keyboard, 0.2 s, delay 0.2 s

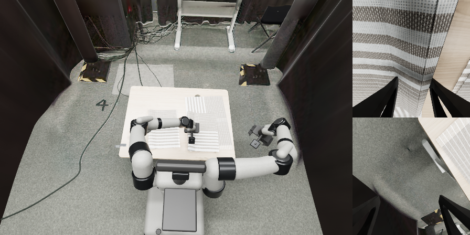R 532 1127 457, 1 100 0, -75 1 66, 89. L 133 1267 581, 1 97 24, -100 0 3, 46. Camera 1299, 2 88 47, 100 -2 0

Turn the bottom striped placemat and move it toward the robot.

L> a1 r12
